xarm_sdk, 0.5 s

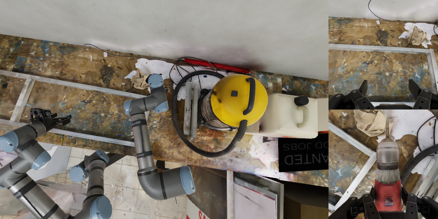R 612 -190 287, 0 -1 -100, 53 -85 0, 58. L 377 337 428, 48 -3 -88, 1 -100 4, 88. Camera 360 -269 1311, 16 2 -99, 15 -99 0
right.set_servo_cartesian([611.9, -189.8, 287.0, 179.9, 0.4, 32.0])
right.set_gripper_position(560)
left.set_servo_cartesian([377.0, 336.6, 428.5, 177.4, -28.3, 1.9])
left.set_gripper_position(850)

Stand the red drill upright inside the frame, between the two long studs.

right.set_servo_cartesian([587.6, -152.5, 286.3, 179.9, 0.2, 27.9])
right.set_gripper_position(170)
